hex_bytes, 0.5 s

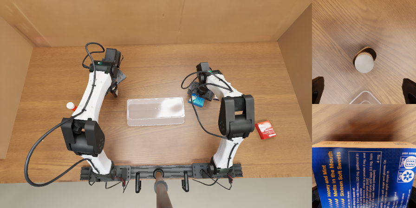R 243 892 355, 4 100 7, 93 -1 -37, 88. L -222 756 358, -25 94 22, 68 1 73, 88. Camera 912, 0 95 32, 100 0 0

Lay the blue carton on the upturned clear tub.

8008008008008008003667F8806800800800800368
